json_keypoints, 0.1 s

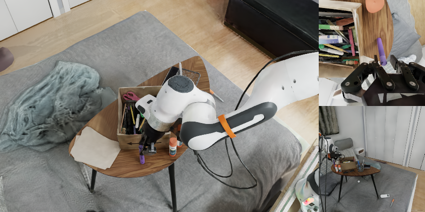R 571 399 112, 23 26 -94, -73 69 1, 38. Camera 176 764 1054, 40 -46 -79, -75 -66 0
{"arm": {"points": [543.0, 368.1, 224.4, 592.1, 379.3, 111.7, 549.8, 419.3, 112.2]}}

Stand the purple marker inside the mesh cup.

{"arm": {"points": [545.0, 369.2, 224.0, 596.3, 382.1, 112.4, 553.9, 422.1, 112.8]}}
